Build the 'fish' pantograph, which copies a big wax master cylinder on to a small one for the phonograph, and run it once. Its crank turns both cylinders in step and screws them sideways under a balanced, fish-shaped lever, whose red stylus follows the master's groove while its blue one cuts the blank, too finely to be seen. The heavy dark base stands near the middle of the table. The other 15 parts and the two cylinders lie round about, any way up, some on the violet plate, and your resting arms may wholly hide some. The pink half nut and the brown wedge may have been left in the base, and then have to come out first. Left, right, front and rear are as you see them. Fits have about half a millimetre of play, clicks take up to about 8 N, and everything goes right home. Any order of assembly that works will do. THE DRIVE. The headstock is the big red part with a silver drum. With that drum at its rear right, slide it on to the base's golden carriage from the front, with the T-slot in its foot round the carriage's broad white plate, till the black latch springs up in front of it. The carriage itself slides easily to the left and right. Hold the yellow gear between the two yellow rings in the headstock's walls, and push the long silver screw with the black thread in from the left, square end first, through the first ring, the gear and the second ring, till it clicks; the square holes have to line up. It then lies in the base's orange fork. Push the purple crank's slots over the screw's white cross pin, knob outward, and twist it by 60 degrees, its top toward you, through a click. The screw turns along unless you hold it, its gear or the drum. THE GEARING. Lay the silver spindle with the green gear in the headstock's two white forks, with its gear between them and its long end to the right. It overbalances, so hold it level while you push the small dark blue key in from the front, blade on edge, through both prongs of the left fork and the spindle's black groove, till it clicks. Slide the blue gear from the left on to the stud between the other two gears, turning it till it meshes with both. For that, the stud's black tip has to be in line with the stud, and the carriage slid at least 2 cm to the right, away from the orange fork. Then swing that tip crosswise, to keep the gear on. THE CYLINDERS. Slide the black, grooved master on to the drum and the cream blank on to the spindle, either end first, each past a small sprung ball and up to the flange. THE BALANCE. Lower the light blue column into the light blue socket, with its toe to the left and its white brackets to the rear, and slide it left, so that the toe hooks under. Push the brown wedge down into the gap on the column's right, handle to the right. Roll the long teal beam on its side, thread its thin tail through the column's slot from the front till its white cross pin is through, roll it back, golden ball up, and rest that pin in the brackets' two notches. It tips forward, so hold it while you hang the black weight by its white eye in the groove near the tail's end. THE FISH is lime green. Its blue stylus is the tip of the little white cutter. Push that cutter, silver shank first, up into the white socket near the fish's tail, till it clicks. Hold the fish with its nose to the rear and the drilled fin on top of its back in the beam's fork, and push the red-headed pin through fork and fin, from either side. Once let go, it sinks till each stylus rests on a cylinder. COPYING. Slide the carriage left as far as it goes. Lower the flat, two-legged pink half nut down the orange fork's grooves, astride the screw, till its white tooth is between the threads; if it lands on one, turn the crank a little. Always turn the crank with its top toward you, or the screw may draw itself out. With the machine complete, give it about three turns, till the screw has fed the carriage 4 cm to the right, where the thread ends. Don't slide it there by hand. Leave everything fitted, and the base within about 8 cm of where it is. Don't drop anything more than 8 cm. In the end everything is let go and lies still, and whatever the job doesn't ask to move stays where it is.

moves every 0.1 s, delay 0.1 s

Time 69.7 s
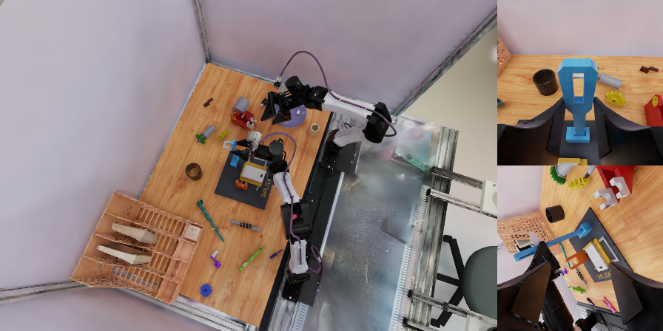C573 R521788393420559496558579519084 L486788363405500530530502595034

L500496502
L500497502
L501498503
L502498506503503500490
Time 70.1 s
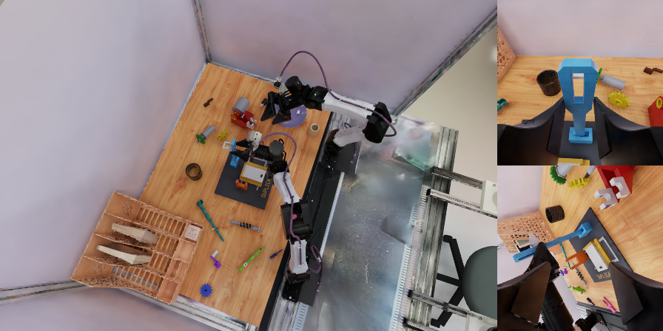C573 R521788393420559496558579519084 L486787362404500527527504596034

L502498506503503499490
L502498506503503499490
L501498505503503499490
L501498505503503500490
L501498504502502500490
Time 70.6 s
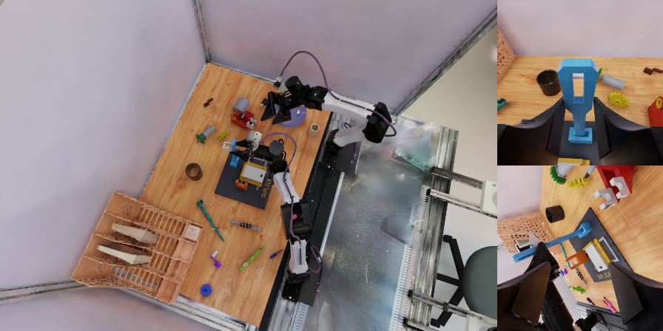C573 R521788393420559496558579519084 L486787362404500528528503596034

L501498503
L501498502
L500498501
hold
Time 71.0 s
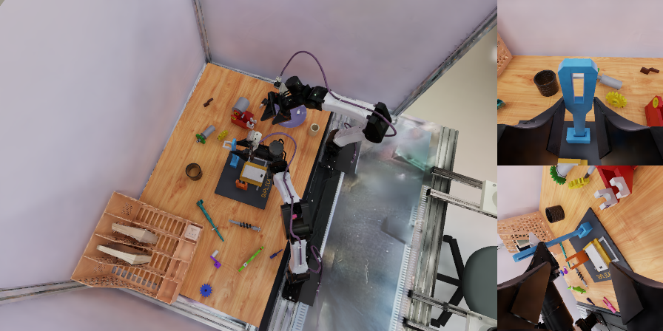C573 R521788393420559496558579519084 L486787363404500529529502596034

L499496498500499500490
L498494496499497500490
L498492499500499499490
L498490502501501497490
L499491502
L498492501
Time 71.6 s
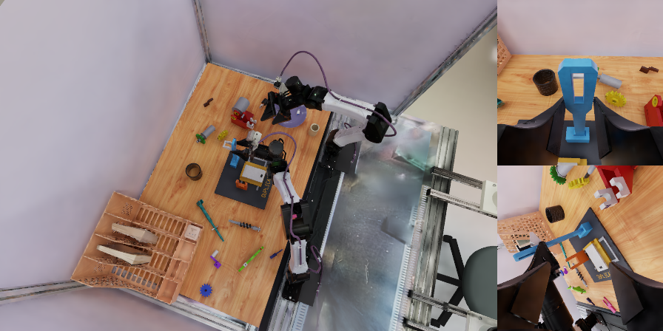C573 R521788393420559496558579519084 L486788363405501530530502595034

L499493500
L500495500
L500495500
L500494500
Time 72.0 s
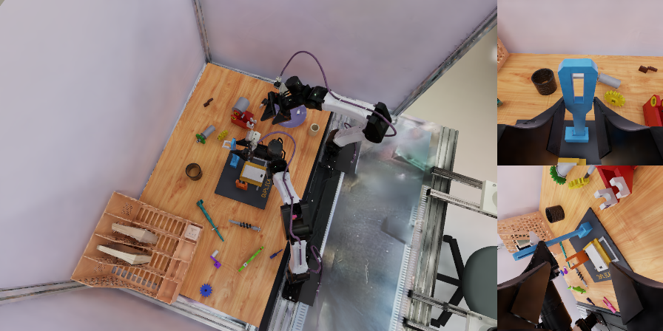C573 R521788393420559496558579519084 L485788363405502530530501595034

L500494500
L500494500
L500494500
L500495500
L500495500
L500495500
L500495500
L500496500
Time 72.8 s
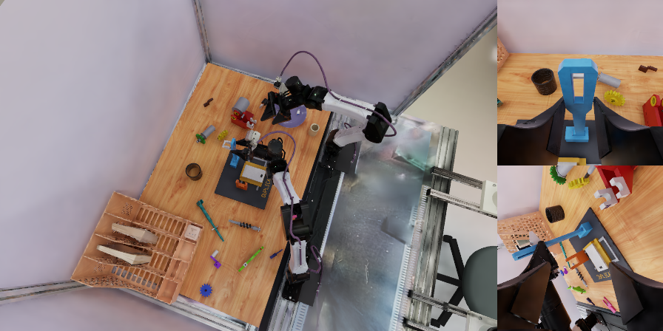C573 R521788393420559496558579519084 L485787363405503530530501595034

L499496500
L499497499
L500498500
hold
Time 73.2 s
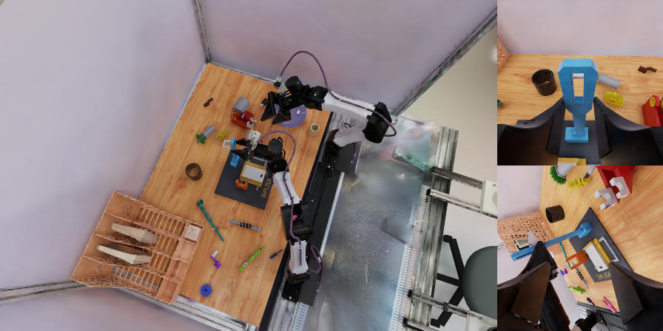C573 R521788393420559496558579519084 L485787363405502530530501595034

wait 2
L499501499
L499502499
L500503500
L501504500
L501505500
L500505499
L499505499
L500505499
L500506499
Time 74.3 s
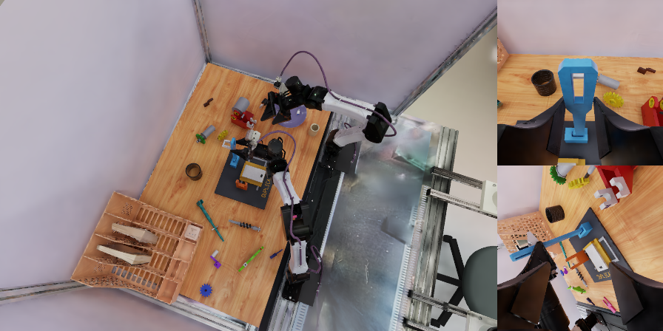C573 R521788393420559496558579519084 L485786363405502530530500595034

L500506499
L500506499
L500507499
L500507499
L500508499
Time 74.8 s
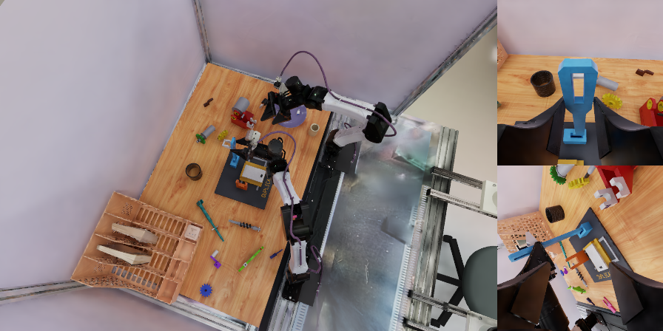C573 R521788393420559496558579519084 L485786363405501530530499595034

L500508499
L500508499
L500508499
L500508499
L500506500
L500505500
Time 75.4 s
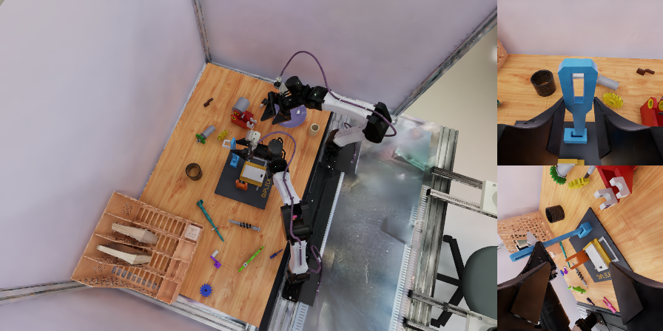C573 R521788393420559496558579519084 L485786363405501530530499595034

L500504500
L500504500
L500504500
L500503501
L500503501
L500503501
L500503501
L500502501
hold
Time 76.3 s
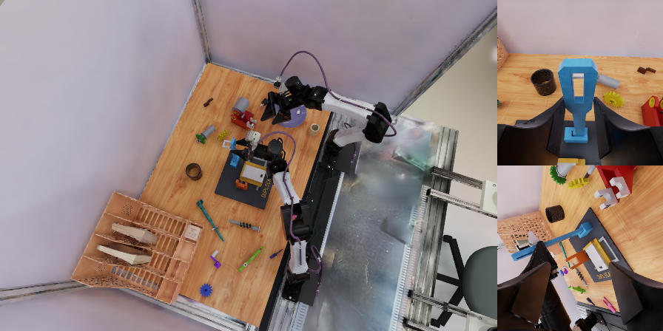C573 R521788393420559496558579519084 L485787363405502530530500595034

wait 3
L500500500
L500502500
L500503499
L499505499
L499504499
L500504499
L501504499
L501503499
L500503499
L500503499
L500503499
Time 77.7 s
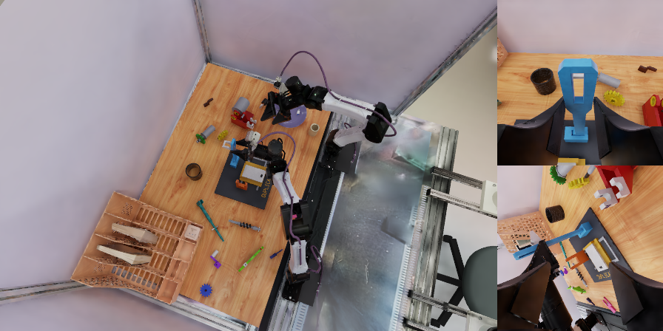C573 R521788393420559496558579519084 L485788363405502530530500595034

L500502500
hold
hold
hold
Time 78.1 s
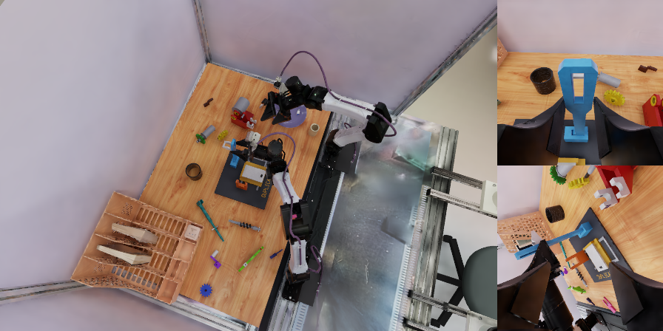C573 R521788393420559496558579519084 L485789363405502530530500595034

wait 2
L500503499
L500506499500502500490
L499509499
L499510500
L499508502
